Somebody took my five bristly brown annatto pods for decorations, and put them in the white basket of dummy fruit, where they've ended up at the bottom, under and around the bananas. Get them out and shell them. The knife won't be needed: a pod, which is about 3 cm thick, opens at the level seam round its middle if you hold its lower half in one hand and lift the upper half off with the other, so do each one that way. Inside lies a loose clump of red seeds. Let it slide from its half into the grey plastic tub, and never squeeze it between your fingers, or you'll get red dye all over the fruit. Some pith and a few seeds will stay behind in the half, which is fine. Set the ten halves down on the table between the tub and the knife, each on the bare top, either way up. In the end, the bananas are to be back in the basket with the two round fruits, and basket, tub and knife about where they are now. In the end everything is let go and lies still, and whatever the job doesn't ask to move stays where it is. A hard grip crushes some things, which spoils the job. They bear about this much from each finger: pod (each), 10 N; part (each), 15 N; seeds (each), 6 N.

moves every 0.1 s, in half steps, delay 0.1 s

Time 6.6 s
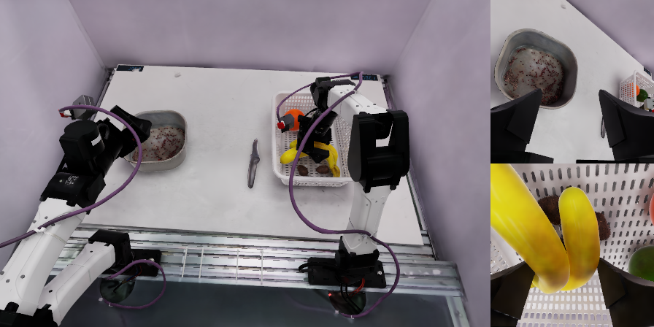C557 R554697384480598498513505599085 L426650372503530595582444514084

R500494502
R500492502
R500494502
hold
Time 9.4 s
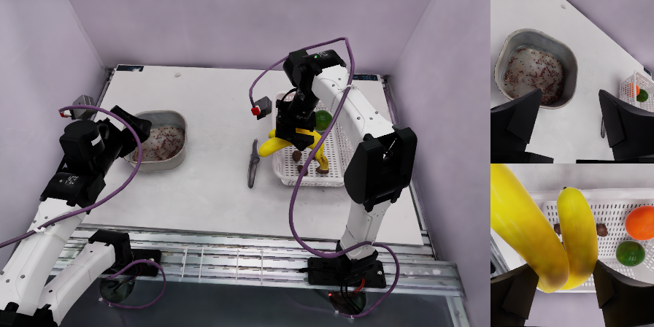C557 R533666372480598500506501600070 L426651372503530595582444514084

R443500461498502500490
R442498467500504500490
R431502463500502500490
R442502469
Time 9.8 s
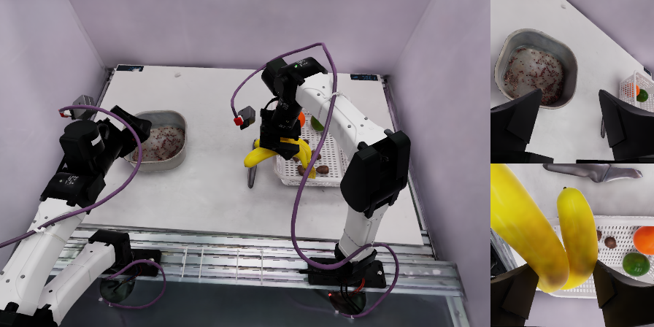C557 R523666365480598498503503600070 L426651372503530595582444514084

R442502471
R441502473500504500490
R428502467500502500490
R437502474
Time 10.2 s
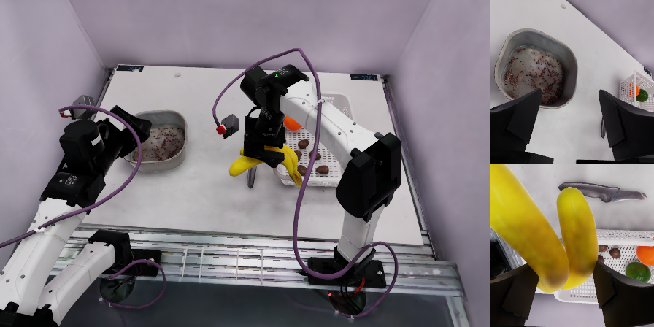C557 R513666358481598497501503600070 L426651372503530595582444514084

R435502478502502500490
R430504483502504500490
R416506479502502500490
R427508485
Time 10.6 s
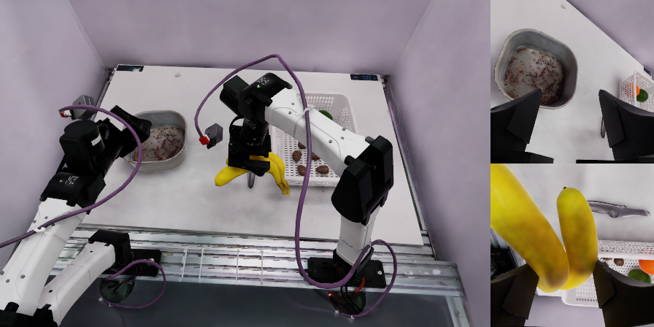C557 R503665352481598497499503600070 L426651372503530595582444514084

R430520483502502500490
R432528483502502500490
R428532483
R429554485502498502490
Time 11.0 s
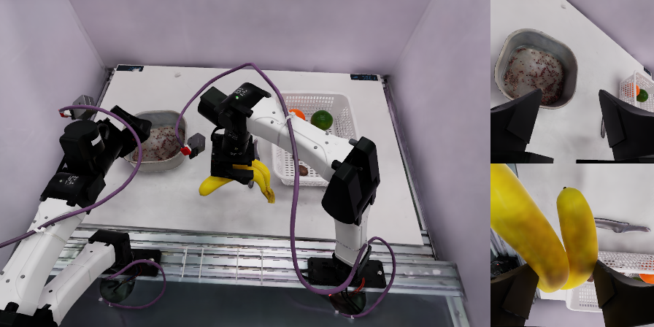C557 R494667346482598497497503600070 L426651372503530595582444514084

R438572495
R448586498502500502490
R458602500
R460610500502498500490
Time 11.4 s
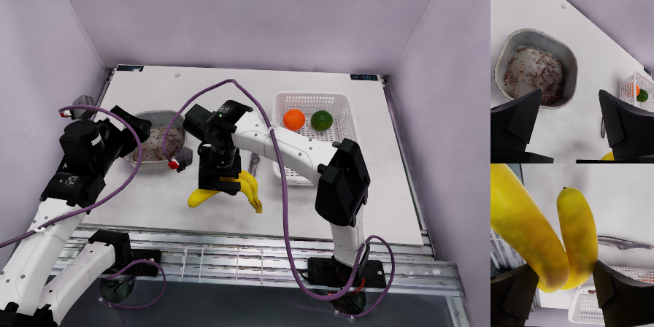C557 R486675342481598496495503600070 L426651372503530595582444514084

R463608502
R469602507
R470596512
R476584514
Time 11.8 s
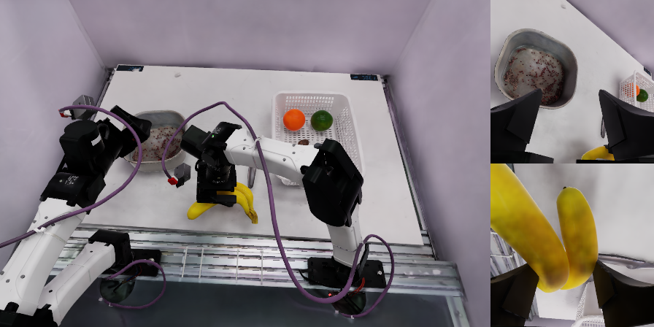C557 R484689340482598496493503600070 L426651372503530595582444514084

R482572513
R484558512
R486550510
R491546509
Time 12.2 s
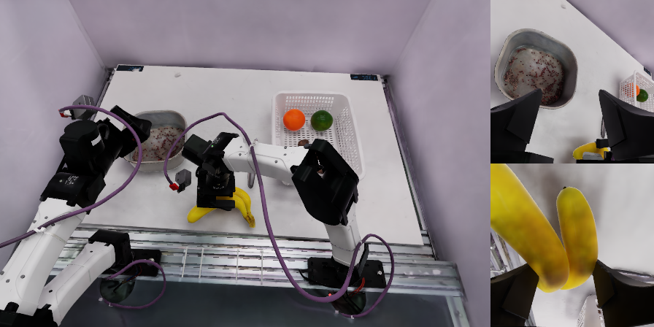C557 R482696341481598497494502600070 L426651372503530595582444514084

R493546507
R495540505498500498516
R497540504499500496516
R497536504499500496514
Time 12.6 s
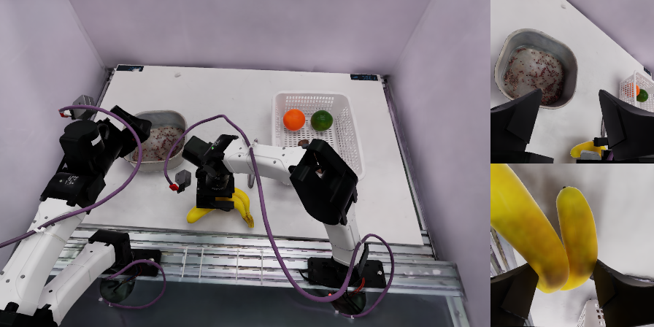C557 R481698341480598498494501600077 L426651372503530595582444514084

R500528502
R504506503
R510488503
R512450504
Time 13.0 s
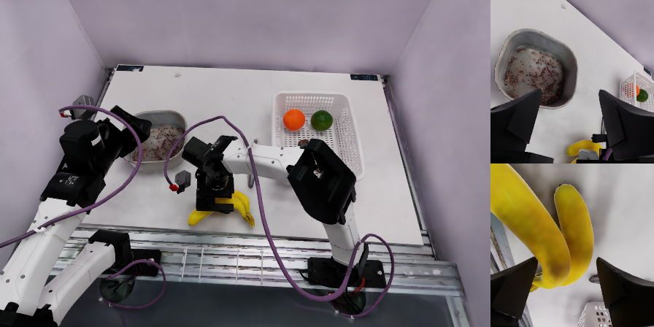C557 R481699342480598498494501600084 L426651372503530595582444514084

R512414504
R501376506
R497354508
R502374502
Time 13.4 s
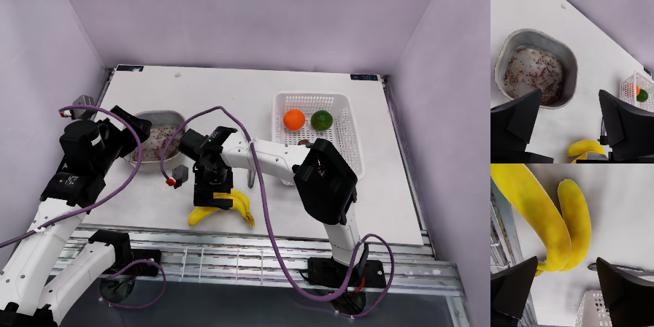C557 R480689342480598497494501600084 L426651372503530595582444514084

R511406496
R520454489493500491500
R522484489494500489500
R515498494495500491500
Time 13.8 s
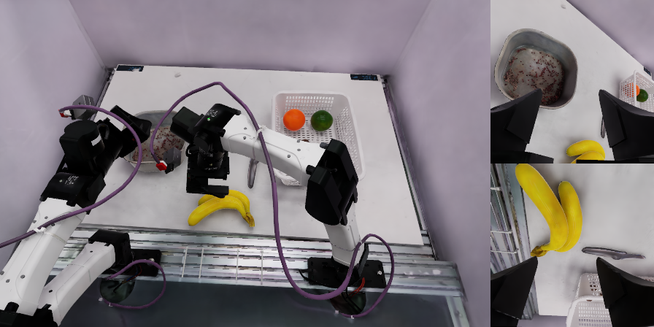C557 R479674343478598499494500600084 L426651372503530595582444514084

R507500497497500495500
hold
hold
hold
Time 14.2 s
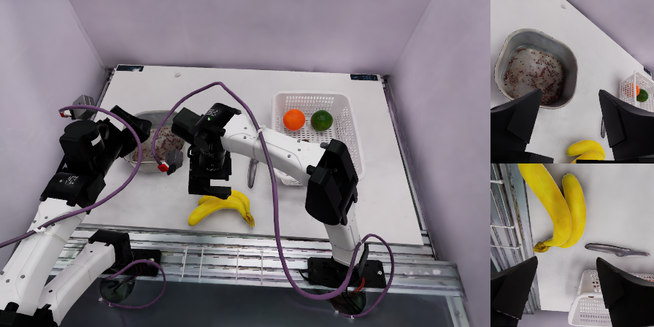C557 R481674342481598497494502600084 L426651372503530595582444515084

R497502504
R499506504
R500508502
R500508502
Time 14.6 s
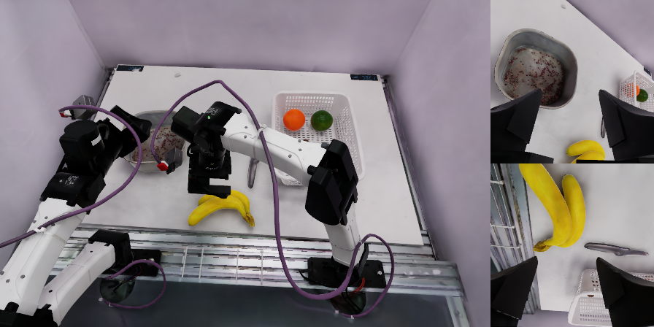C557 R481673342480598497494502600084 L426651372503530595582444515084

R500506502
hold
hold
hold
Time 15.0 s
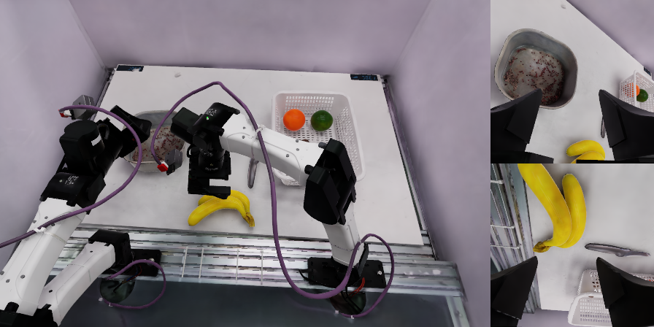C557 R481674342481598497494502600084 L426651372503530595582444515084

hold
R515498508500502502500
R528498516502504502500
R552496528501508504500
R575494538501512506500
R577486540504512511500
R573478541506510515463
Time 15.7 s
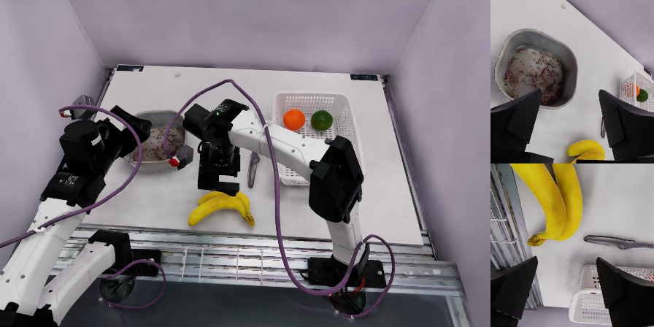C557 R489676346484599496500504600084 L426651372503530595582444515084

R567482539506508515463
R571488541506508515474
R549494526504504513500
R552494528504506513500
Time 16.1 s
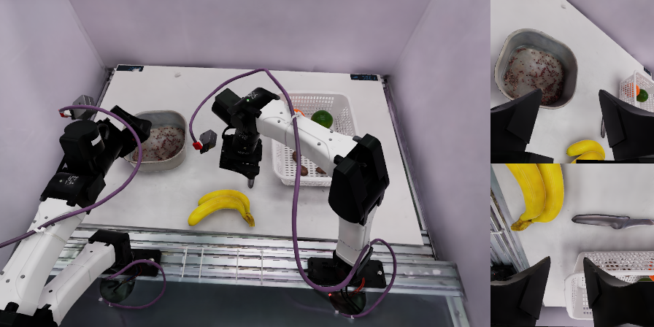C557 R501673353479598500509502600048 L426651372503530595582444515084

R554492531504506513500
R566492534504508513500
R552492528504504511500
R554492529506504511500
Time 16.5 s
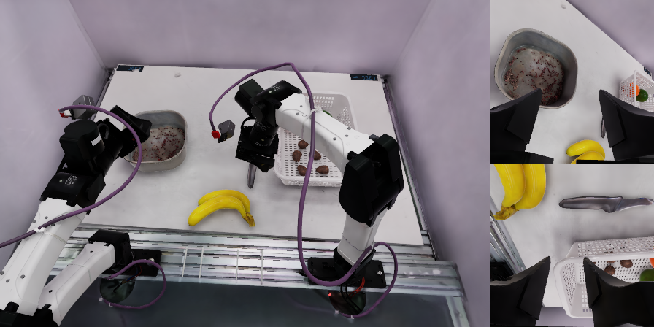C557 R513673360476597502517502598048 L426651372503530595582444515084

R554494529504504513500
R566496530504506513500
R553494526504506511500
R555494527504506511500
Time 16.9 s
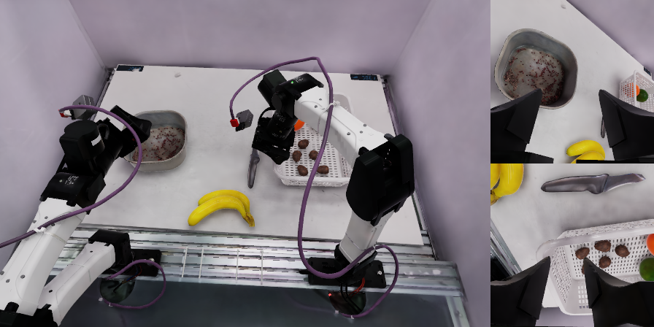C557 R522672365474596504522502597048 L426651372503530595582444515084

R555496527504504513500
R564496532504506513500
R553496524504504511500
R551508524504504511500
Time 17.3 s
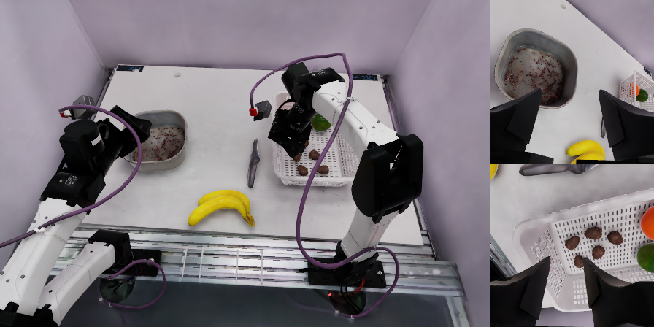C557 R532672371471596507529502596048 L426651372503530595582444515084

R547518525504504511500
R552528530504506513500
R560548533504510513500
R555564535504510511500
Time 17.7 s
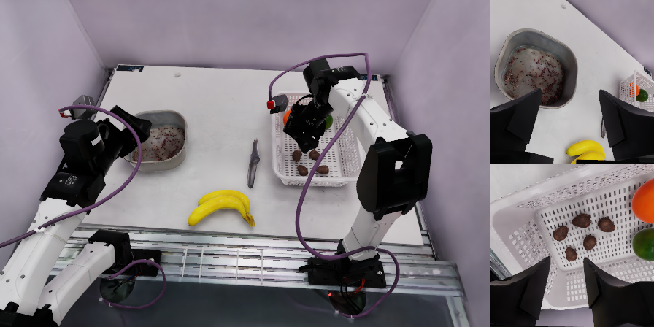C557 R543673376469594511536501593048 L426651372503530595582444515084

R545576533502508512500
R526560526502504510500
R516558525504502511500
R511554520507502509500
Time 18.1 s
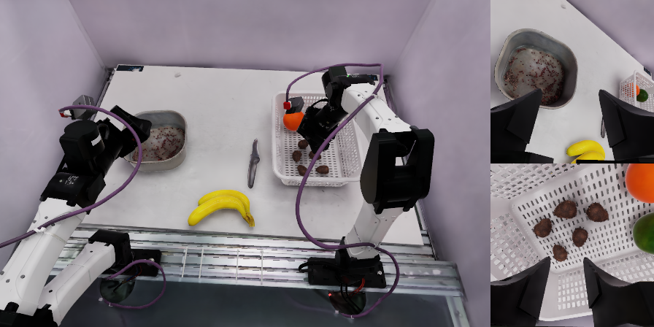C557 R550682379467594512542503591048 L426651372503530595582444515084

R510556516505504509500
R508554513503504509500
R508548513503504509500
R505536509505502509500
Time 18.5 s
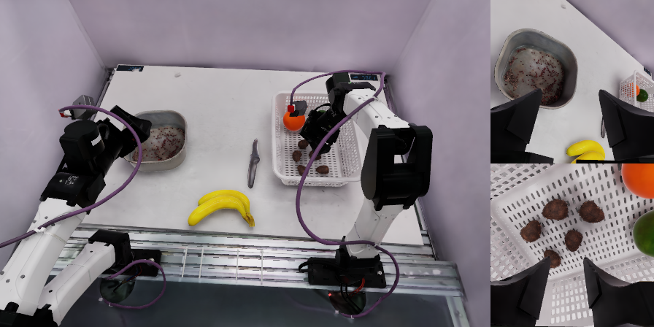C557 R553688382466593514544502590048 L426651372503530595582444515084

R499532504503502509500
R496532501503500509500
R496532501501500508500
R496536499501502508500
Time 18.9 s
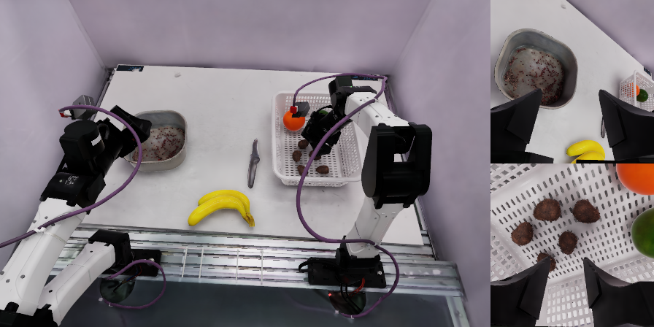C557 R554691383465592516545501589048 L426651372503530595582444515084

R496536497499502506500
R497530495499502506500
R495524495499502506500
R495518495499502506500
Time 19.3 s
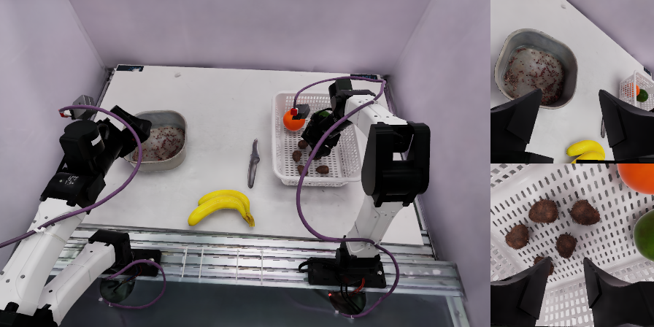C557 R555693384465592517546501589048 L426651372503530595582444515084

R495518493499502506500
R495516493499500506500
R493516491499500506500
R495512493
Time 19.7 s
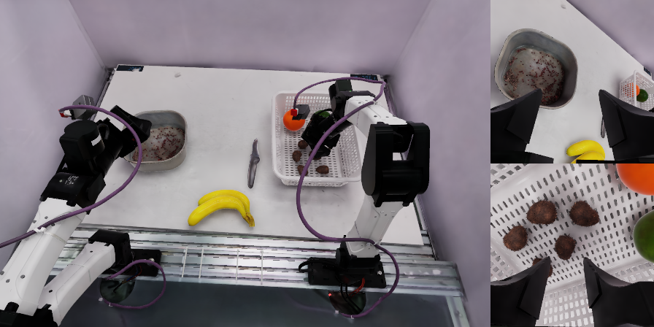C557 R554695383464592517546501589048 L426651372503530595582444515084

R494506497
hold
hold
hold
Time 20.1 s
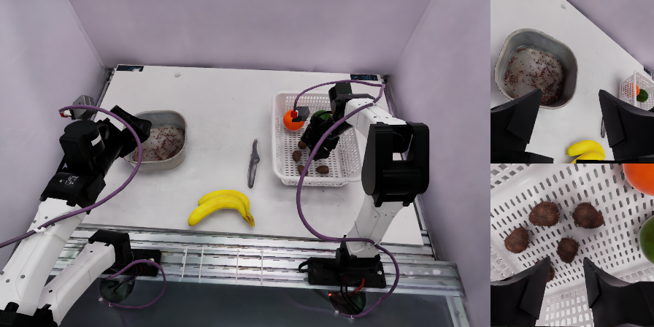C557 R554696383462591517546502589048 L426651372503530595582444515084

hold
hold
R500498500498506500500
R498494502498510500500
R495492505500520500500
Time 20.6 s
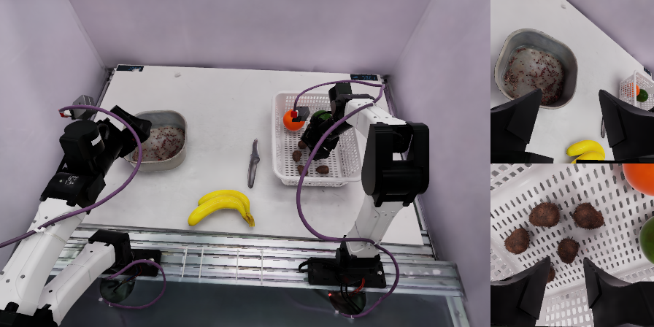C557 R554696383462591517547503588048 L426651372503530595582444515084

R492490511500526498500
R494492513502526498492
R496494514503522496492
R498502510503514494494
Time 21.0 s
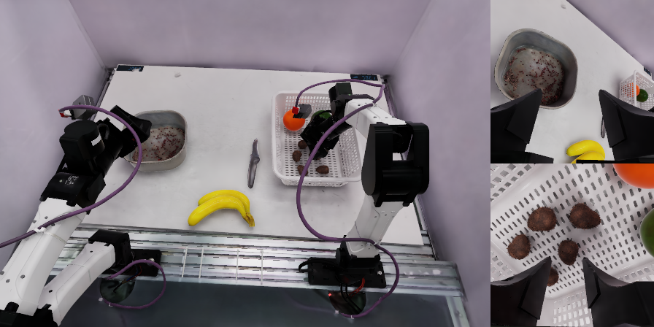C557 R553696384462590520557506582043 L426651372503530595582444515084

R499506506503508492500
R499506506505504493500
R501508506505502493500
R501508508505500493500
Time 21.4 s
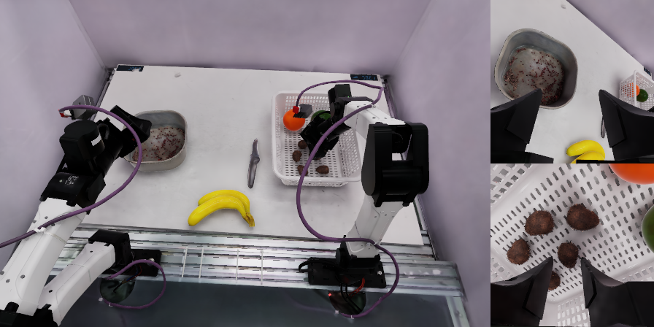C557 R553698384463590521561507579040 L426651372503530595582444515084

R501506508505498491500
R501504508503498490500
R501504506503498492500
R501504504503498492500
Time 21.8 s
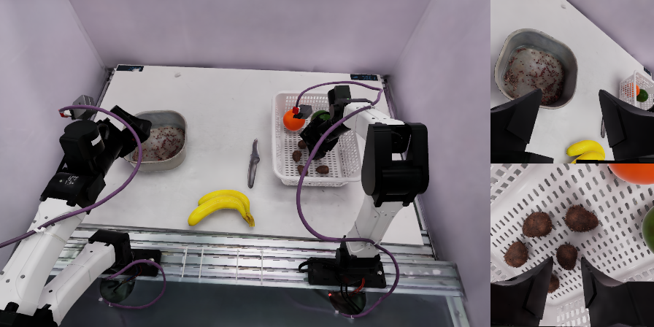C557 R553698384463590522561506579040 L426651372503530595582444515084

R501502504503498492500
R502502502501498492500
R501500504501498492500
R499500504501498492500
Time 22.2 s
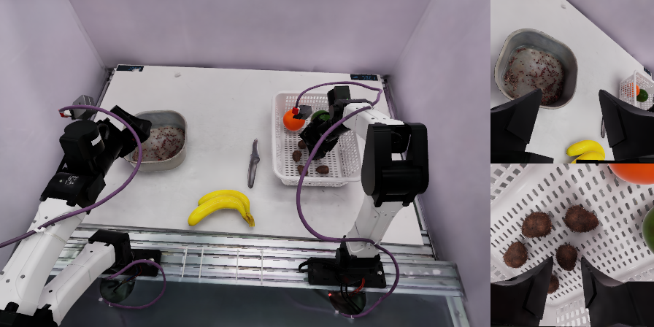C557 R553699384464590522561505579040 L426651372503530595582444515084

hold
R501500504
R503498505
R501498504
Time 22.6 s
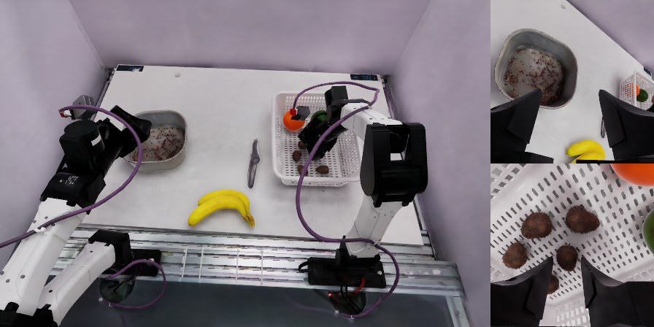C557 R553699384466591522560503580040 L426651372503530595582444515084

R501498504
R499498504
R499498504
R499498504502500502491
R499496504502500502491
R499496504502500502488
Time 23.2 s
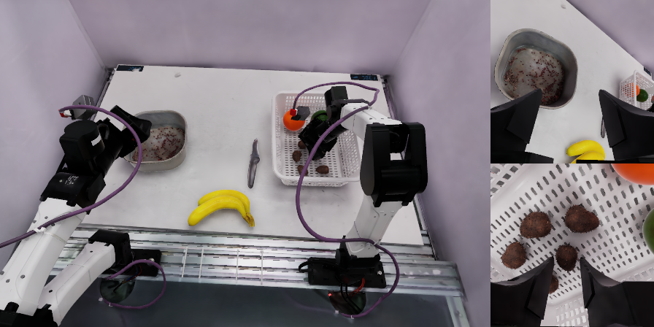C557 R553699384467592522560503580032 L426651372503530595582444515084

R499496504502500502494
R499496504
R500496502
R500498502
R500498502502500502506
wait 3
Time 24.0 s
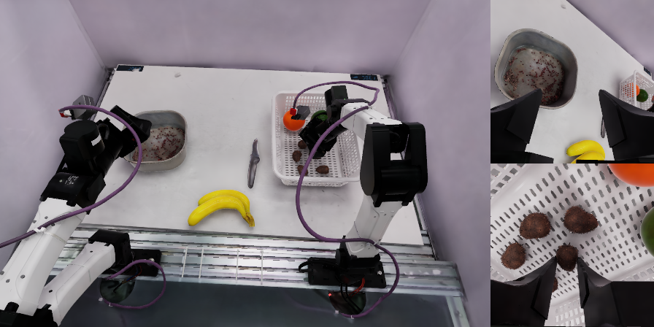C557 R553699385466591523560502580030 L426651372503530595582444515084

hold
hold
hold
hold
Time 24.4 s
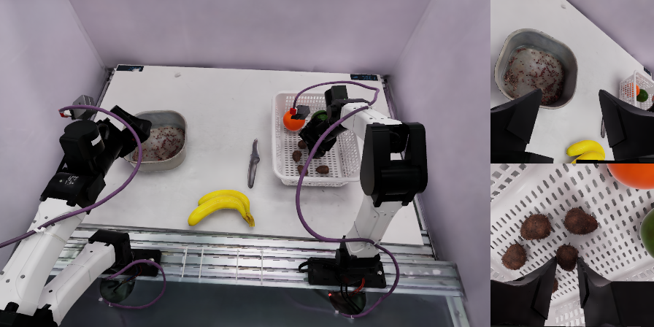C557 R552699385465591523560503580030 L426651372503530595582444515084

hold
R500490498498502500500
R500480498
R497454495494512499500
R493430493490520500500
R490410486484534502500
R487402480478546501500
